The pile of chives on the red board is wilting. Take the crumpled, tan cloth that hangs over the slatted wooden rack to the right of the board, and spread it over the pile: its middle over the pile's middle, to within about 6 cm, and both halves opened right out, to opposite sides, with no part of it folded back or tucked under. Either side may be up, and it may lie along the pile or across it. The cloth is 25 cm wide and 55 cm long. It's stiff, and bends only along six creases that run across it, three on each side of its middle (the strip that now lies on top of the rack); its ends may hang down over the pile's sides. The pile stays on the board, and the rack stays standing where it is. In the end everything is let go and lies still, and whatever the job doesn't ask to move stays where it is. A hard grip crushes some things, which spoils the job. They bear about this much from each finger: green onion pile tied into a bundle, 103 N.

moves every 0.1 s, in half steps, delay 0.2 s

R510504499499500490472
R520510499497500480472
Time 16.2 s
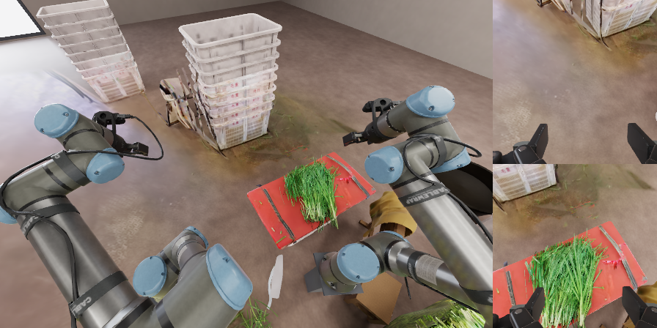C551 R603634381499588547600498505088 L389630369495588548600502508088

R541528498493498456474
R555542498488498439492
R568558501487498421500
R571564504488500416500
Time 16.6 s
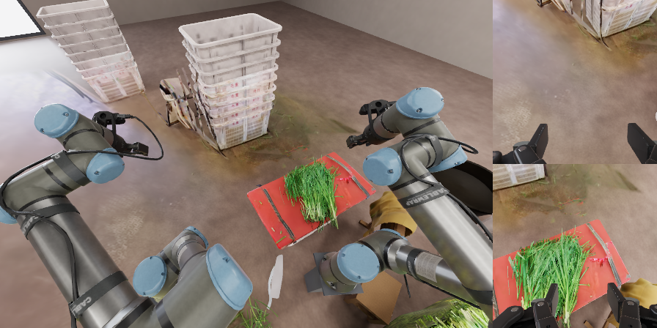C551 R608637381514588544598481506060 L389630369495588548600502508088

R574568505489498412500
R574564505491498409500
R576550505494492408500
R576540505498488407500
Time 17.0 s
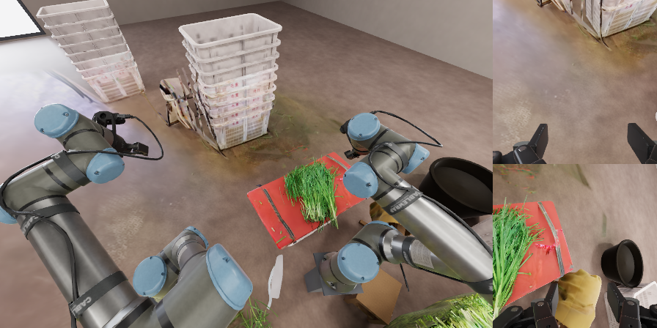C551 R621648381558572538575435510060 L389630369495588548600502508088

R574526507497480410500
R570520508495474412500
R563518512489464420500
R557522512483458426500
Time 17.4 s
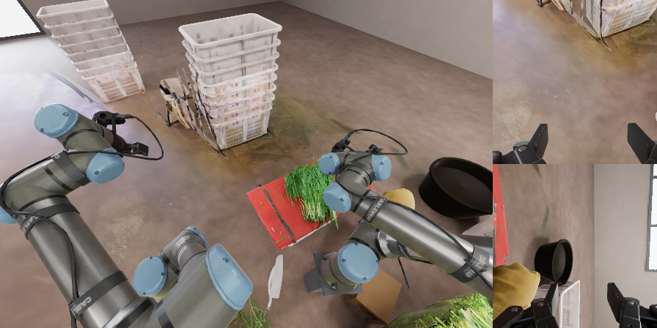C551 R635655382585530543526405516060 L389630369495588548600502508088

R553544505470456440500
R546552500465460453500
R532548496469472475500
R531564486460476490500
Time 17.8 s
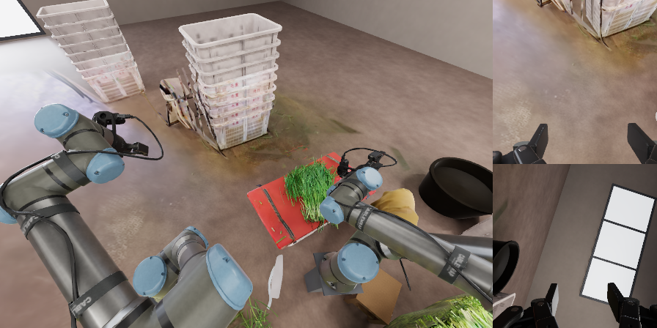C551 R646662383576499565473409530060 L389630369495588548600502508088

R537590469448476493500
R545614445437478498500
R544616432437484504500
R538616418439494512500
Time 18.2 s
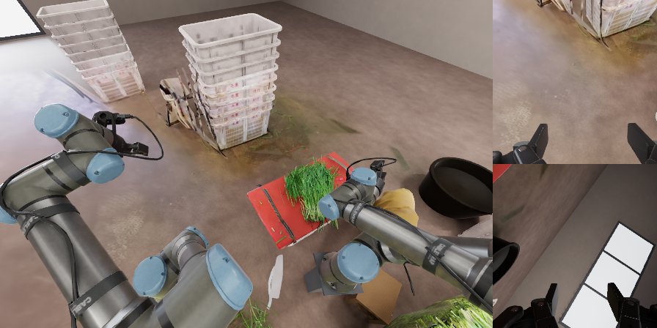C551 R652676379565516574461423551060 L389630369495588548600502508088

R536616410440500516500
R526614402441504520500
R522612397442506524500
R509610400445506527500
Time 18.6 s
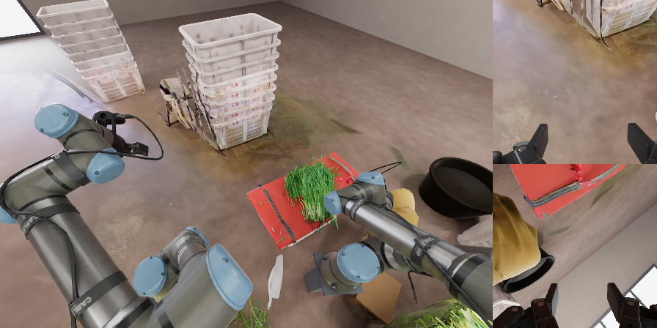C551 R659697363561549563466444576060 L389630369495588548600502508088

R505612400447506528500
R498624416451502527500
R498632428455500524500
R500642454463492518500
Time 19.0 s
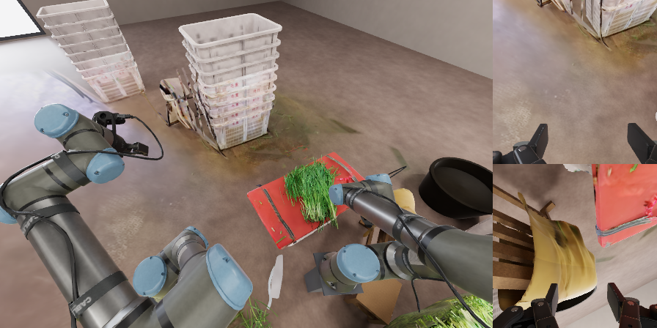C551 R660718345551576540477468592060 L389630369495588548600502508088

R504646468473486513500
R514648482483478505500
R517646485485476500500
R522634488490474492500
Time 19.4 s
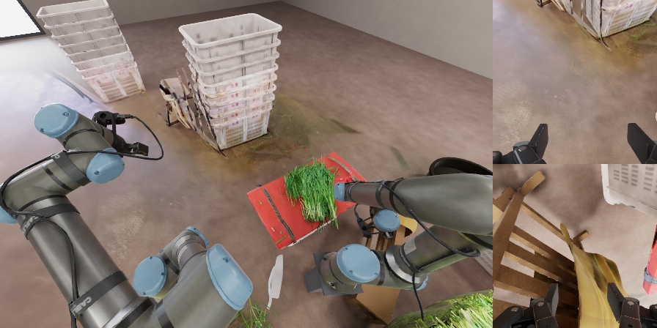C551 R661744339541587528472483594060 L389630369495588548600502508088

R521624486493474489500
R517590487497480488500
R511564489497484490500
R507528494499494496500
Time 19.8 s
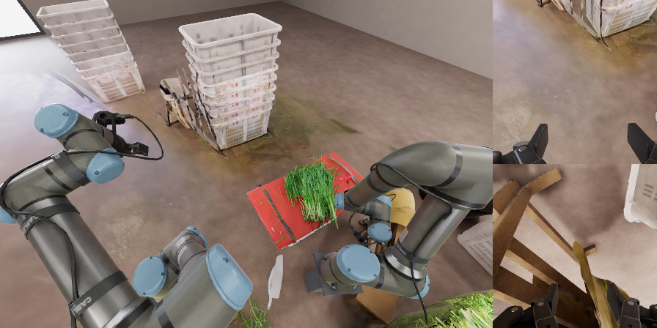C551 R664764337542586530458489590060 L389630369495588548600502508088

R503512495
hold
hold
hold
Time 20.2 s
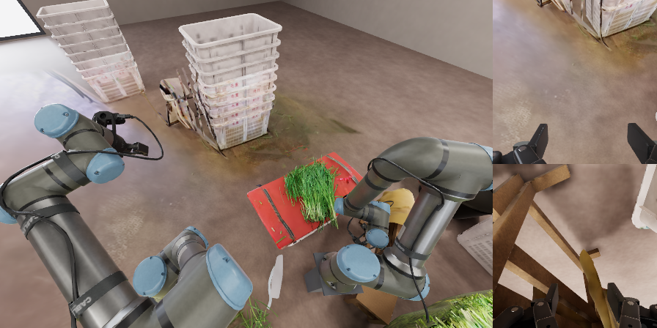C551 R665770335542585531454491588060 L389630369495588548600502508088

hold
R501508510501498498500
R501514518503498497500
R506530531505500495500
R511538541509502494500
R518548543508502492500
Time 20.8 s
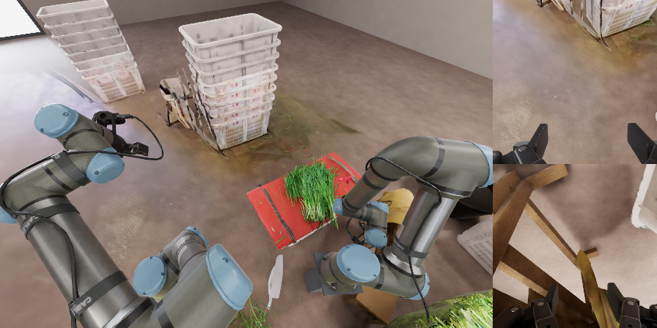C551 R665772338544584533453490588060 L389630369495588548600502508088

R520548538509500494500
R520538528507500494500
R515528519505500497500
R506514509501502498460
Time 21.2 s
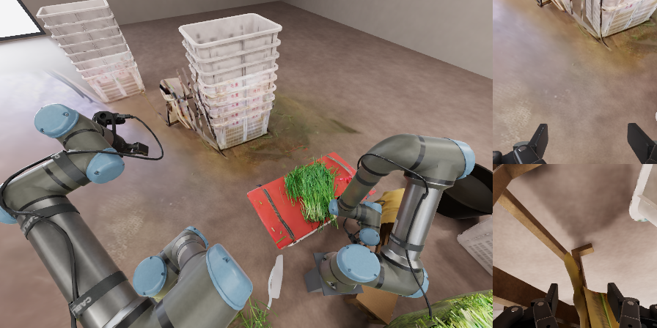C551 R669780345547580537453488587060 L389630369495588548600502508088

R503508503500502500460
R500502500500500500460
R500500500500500500461
R500500500500500500477
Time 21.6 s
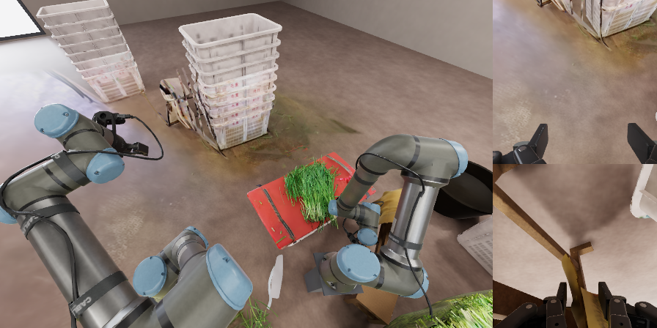C551 R670781346548579537454487588032 L389630369495588548600502508088

R501500498500500500483
R500500500500500500484
R500500500500500500485
R500500500500500500485
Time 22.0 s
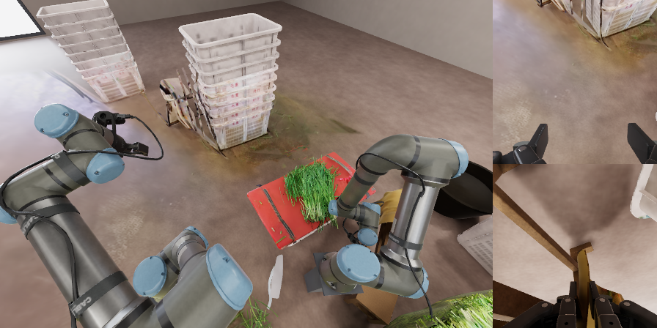C551 R670782346548579537453487588016 L389630369495588548600502508088

hold
hold
hold
hold
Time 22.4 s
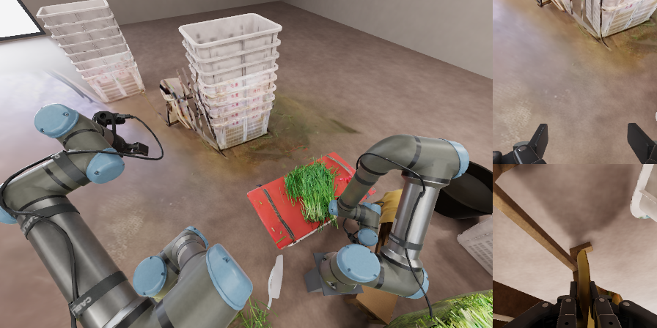C551 R670782346548579537453487587015 L389630369495588548600502508088

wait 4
R502488501497500495490
R506476500493500489490
R513446503489500480490
R519428503485502475490
R520406507485502475490
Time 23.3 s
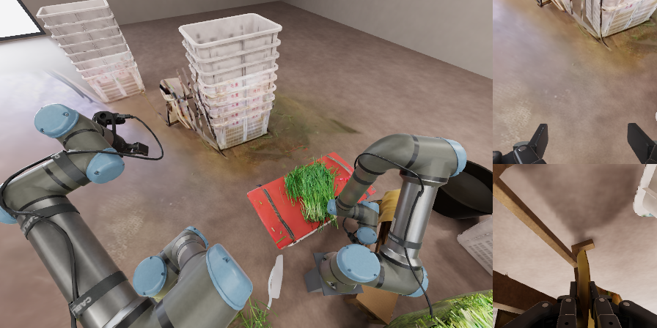C551 R671778346553578534453493588016 L389630369495588548600502508088

R519400508489502480490
R513392511495500489490
R509392510
R505394511507500511490
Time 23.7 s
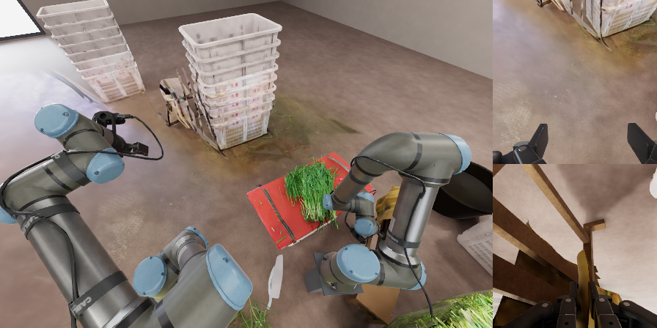C551 R674760347563573528454507588016 L389630369495588548600502508088

R503396510513500519490
R499400513527500540490
R495406514535500553490
R504412509545502567490
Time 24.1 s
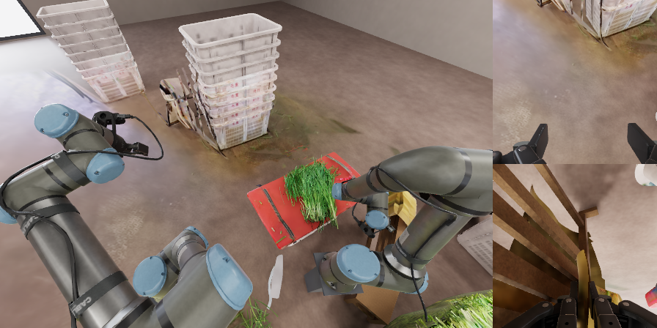C551 R674742349555577533453496588015 L389630369495588548600502508088

R510416506546500571490
R530420490548500572490
R544424480546500573490
R563422465542502563490
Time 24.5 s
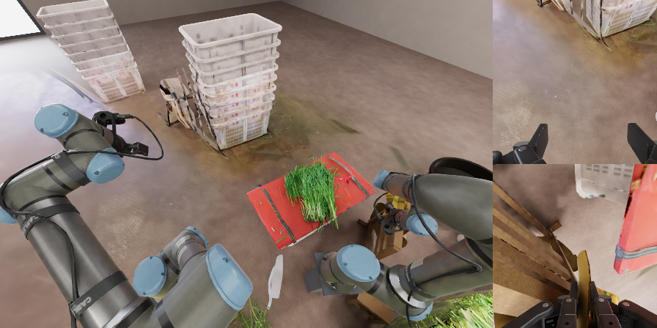C551 R675726350519581555464453581015 L389630369495588548600502508088

R568416459538500556490
R566400460530502542490
R561390463523502533490
R543372474514504521490
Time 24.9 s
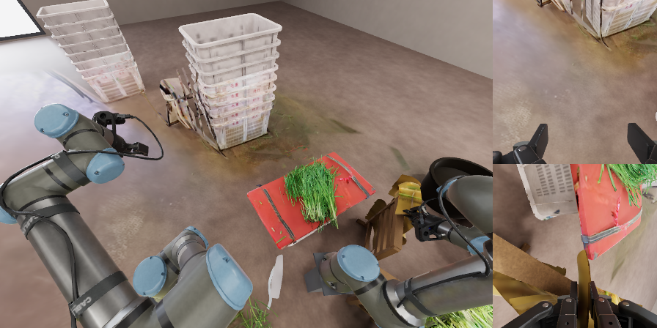C551 R685713344494569572485428568015 L389630369495588548600502508088

R532362479510504514490
R514348490504508507490
R509340494502510501490
R502334499500514500490
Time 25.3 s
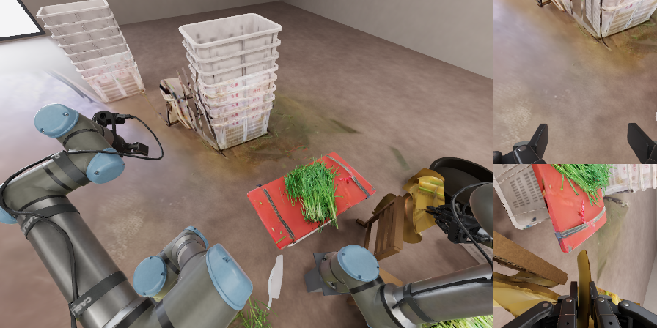C551 R693687339486561578498421561015 L389630369495588548600502508088

R501334502502514499490
R498334507500520500490
R496336509500522500490
R493336512499526498490
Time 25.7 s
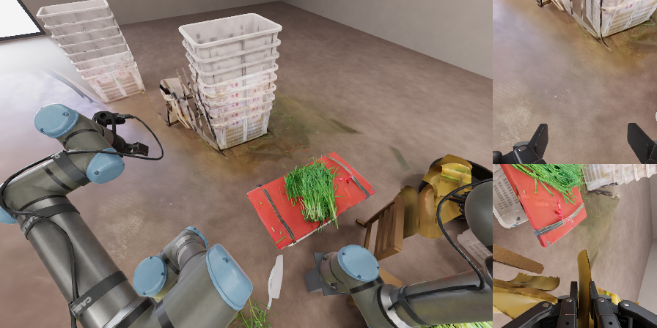C551 R693658339494560580504421561015 L389630369495588548600502508088

R493338514501528498490
R481346522499528498490
R472354526500526500490
R446376539499520498490
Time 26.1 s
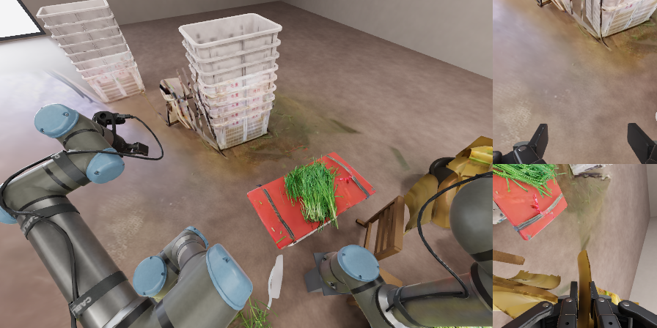C551 R692629342508561579514421559015 L389630369495588548600502508088

R430390547499514498490
R409416561497508497490
R403428565
R402456569498496499490
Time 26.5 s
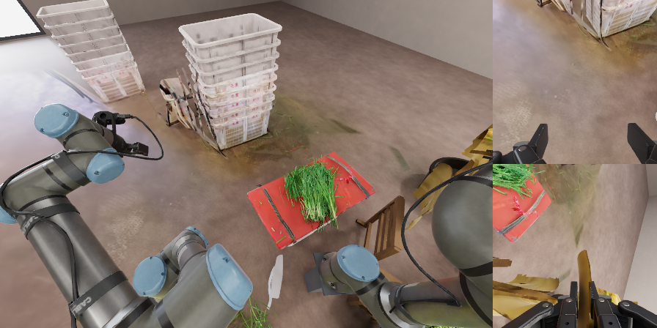C551 R682611349516561577519421559015 L389630369495588548600502508088

R408474568499492498490
R417502569499486498490
R419518569501482498490
R429532566500478500490
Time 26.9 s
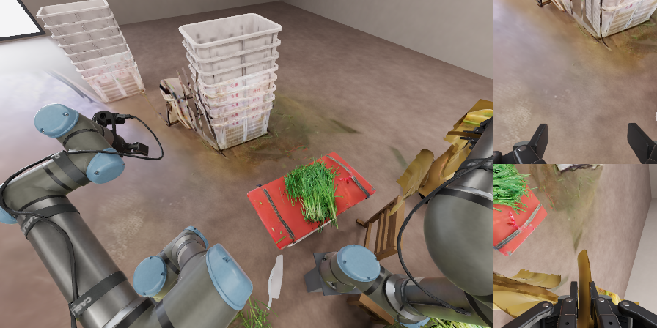C551 R663603363514562577516422560015 L389630369495588548600502508088

R432536563500478500490
R451530548500484500490
R464522534500488500490
R483510515
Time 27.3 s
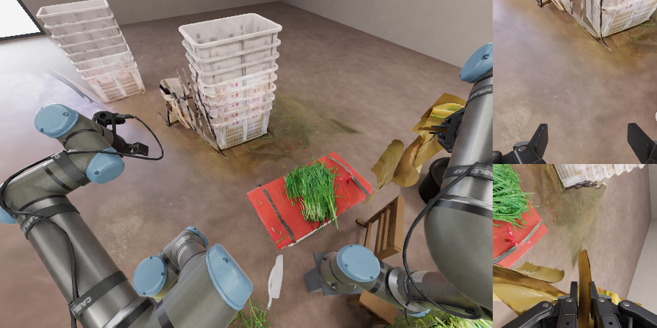C551 R651610374504563578508422562015 L389630369495588548600502508088

R494504508
hold
hold
hold
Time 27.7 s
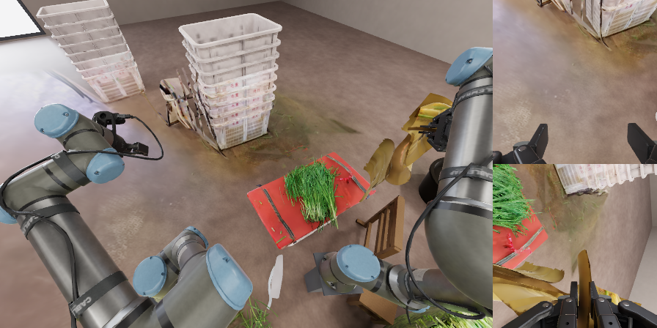C551 R649611376502563578507422563015 L389630369495588548600502508088

hold
hold
hold
hold
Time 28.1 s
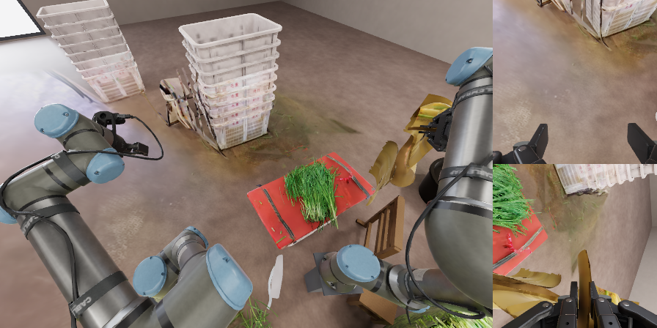C551 R649611376502563578507422562015 L389630369495588548600502508088

hold
hold
hold
hold
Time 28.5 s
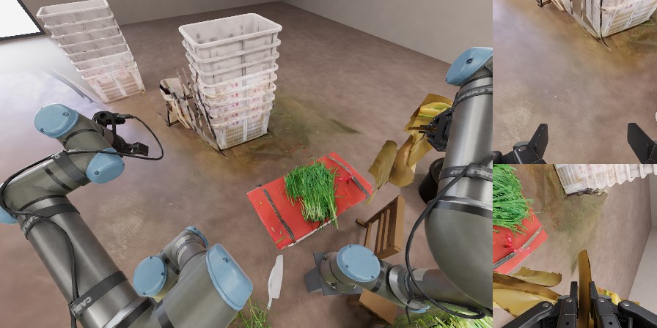C551 R649611376502563578507422562015 L389630369495588548600502508088

hold
hold
hold
R489510499500496500490
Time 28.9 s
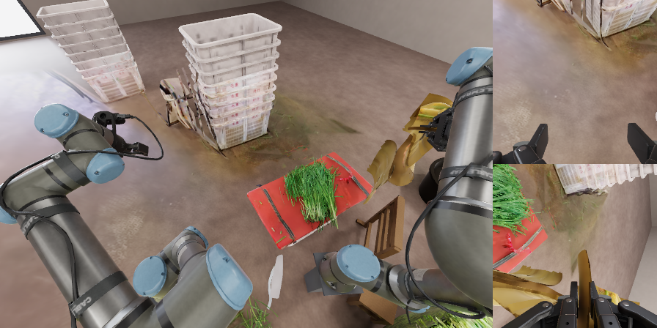C551 R649611376502563578507422562015 L389630369495588548600502508088

R481520499500492500490
R458544499500482500490
R444558500502476499490
R423578500502468499490
R415588500500466500490
